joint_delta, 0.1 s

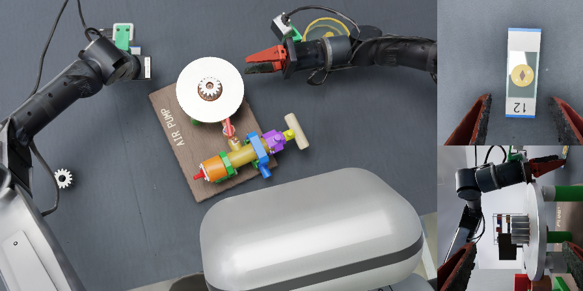R joints 7 144 -102 94 -44 -38, 458 -75 123, 9 100 0, 0 0 -100, 67. L joints -21 156 -101 29 66 -46, 552 169 17, 26 -8 -96, -27 -96 1, 46. Camera 166 75 1037, 17 -5 -98, -26 -96 0

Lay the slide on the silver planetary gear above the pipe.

R500500500500500500501 L504502499503499502499
